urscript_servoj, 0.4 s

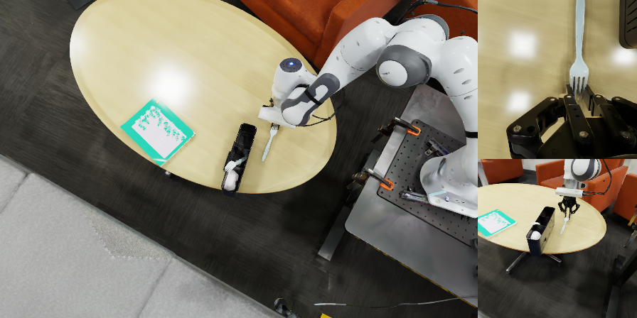R joints -18 66 15 -101 -6 160 73, 568 21 21, -7 23 -97, 98 19 -2, 21. Camera 421 570 1487, 13 -24 -96, -87 -50 0
servoj([-0.3178, 1.1488, 0.2638, -1.7671, -0.1107, 2.7962, 1.2781])
rq_move(195)

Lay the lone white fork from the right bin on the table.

servoj([-0.3121, 1.1593, 0.2578, -1.7651, -0.1138, 2.8311, 1.2776])
rq_move(115)
